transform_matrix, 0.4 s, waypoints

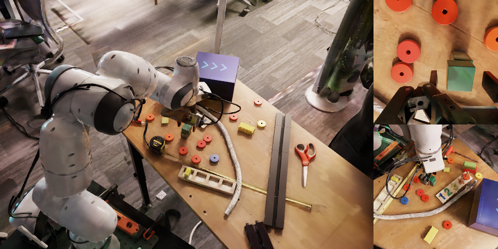R 545 26 59, -1 -1 -100, -21 98 0, 57. Camera -150 -483 1135, 51 37 -78, 59 -81 0
matrix: -0.977 -0.212 -0.009 0.545 -0.212 0.977 -0.005 0.026 0.010 -0.003 -1.000 0.059; gripper: 0.057

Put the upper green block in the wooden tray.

matrix: -0.977 -0.213 -0.009 0.545 -0.213 0.977 -0.005 0.026 0.009 -0.003 -1.000 0.059; gripper: 0.017
